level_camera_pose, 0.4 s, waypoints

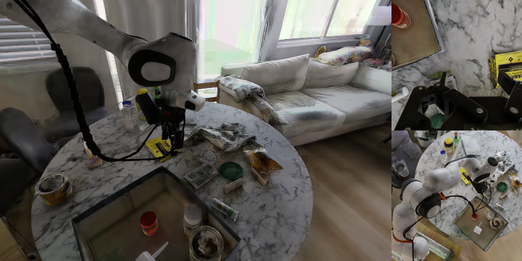R -88 420 501, -17 98 -8, -43 0 90, 88. Camera 556, 1 57 82, 100 -1 0
R478605375483598492457500590088

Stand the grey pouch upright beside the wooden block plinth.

R499618367513598511437500578088
